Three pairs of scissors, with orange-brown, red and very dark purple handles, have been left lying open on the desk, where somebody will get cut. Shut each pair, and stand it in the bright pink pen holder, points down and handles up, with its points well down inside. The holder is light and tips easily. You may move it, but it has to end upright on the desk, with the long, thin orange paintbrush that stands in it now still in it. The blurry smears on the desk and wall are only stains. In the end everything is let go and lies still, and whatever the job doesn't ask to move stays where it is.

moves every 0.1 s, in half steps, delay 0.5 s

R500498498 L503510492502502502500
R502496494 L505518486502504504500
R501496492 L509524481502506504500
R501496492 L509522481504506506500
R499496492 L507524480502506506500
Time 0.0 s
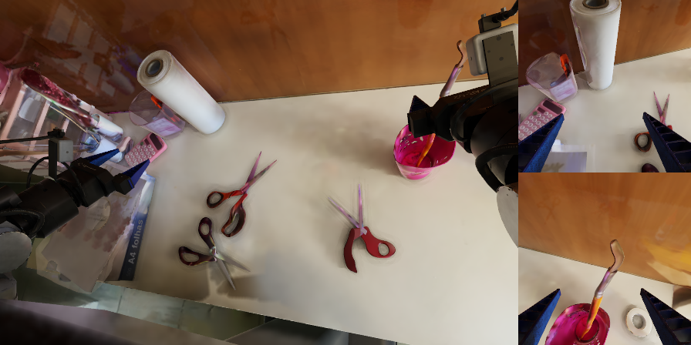C562 R534618318488556582599501514104e548592199 L377620315533558574592499460103e342594201

R499496490 L509524481502506506500
R499496490 L509524481502506504500
R501494490 L509524479502504504500
R501494488 L507524480502504504500
R501494486 L509524479502506504500
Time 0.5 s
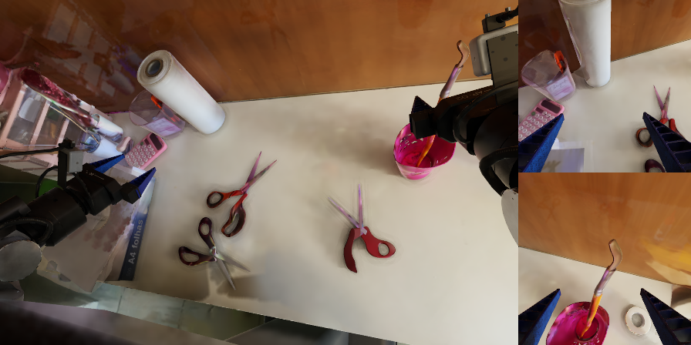C562 R535617317488556582599501514104e548592198 L378625311534557575589505456103e344594196

R501492486 L507524480502504502500
R501492486 L507526480502504502500
R501492486 L507526482502504504500
R501494486 L507524482502504504500
R501494488 L507520484500504502500
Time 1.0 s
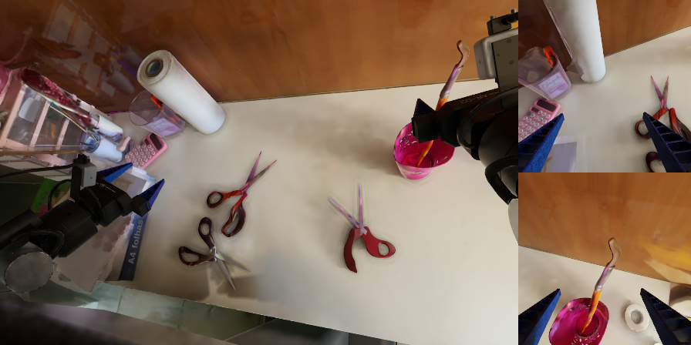C562 R535615314488556582599501514104e549591196 L381631306535556575586511451103e347592190

R497502486 L507520482500506502500
R495508482500502502500 L507522482504506504500
R493510480 L507526478502506504500
R493510480502500502500 L509524477502506504500
R493508480 L507524480502508504500
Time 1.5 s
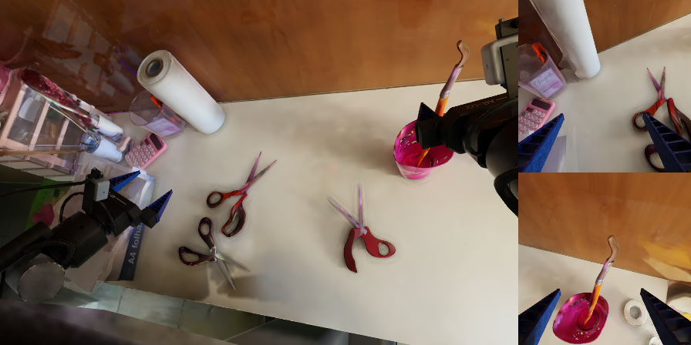C562 R535614311488556582599501514104e548590192 L382636302537555575584515447103e349589185

R493510478502502502500 L507524478502508504500
R491510481 L507524478502506504500
R493510484500502502500 L507520482502504502500
R489514489 L507520484502506502500e465470510
R485520489 L507520482502508504500e451460519
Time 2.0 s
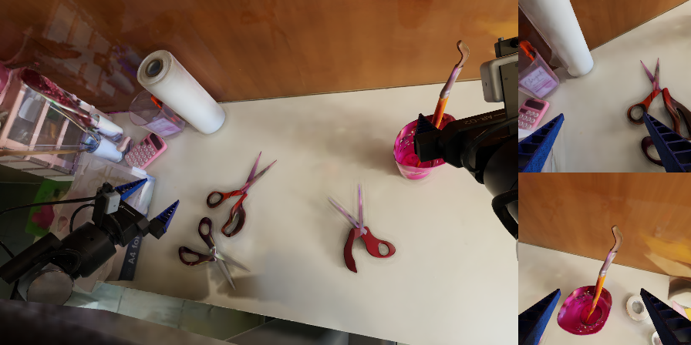C562 R534616307488555583599503513104e546591188 L384641298540554574580519443103e348586183

R481524487500500502500 L506522476502510504500
R483524487 L507520478502510504500
R483524487 L507522478502510504500
R481524489500500502500 L509520479502508504500
R481524489 L507522478502508504500
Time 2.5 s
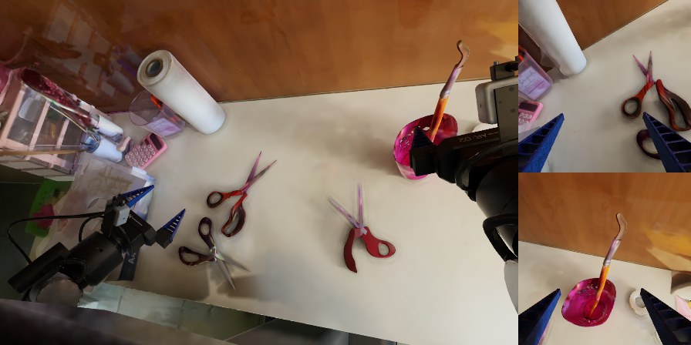C562 R531620303488554584599504511104e541593182 L386646293543552574575524439103e342580184

R488514493 L503514486502506502500e475482524
R487512491500500500474 L503512488500506502500
R483516487502502500474 L507510488502508502500
R479522483500500502486 L507512486502510504500
R479522485 L507514484502512504500
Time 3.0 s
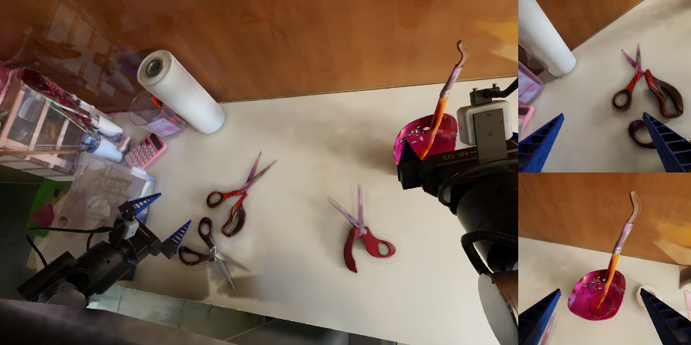C562 R528625301488553584599505511104e536595178 L388650289547552572570529434103e334573190

R481520487 L507512486502512502500
R481522485 L505514484502510502500e491496515
R481520485 L505512486502510504500e498502504
R487514489 L501510492
R485512489 L503506492500506502500
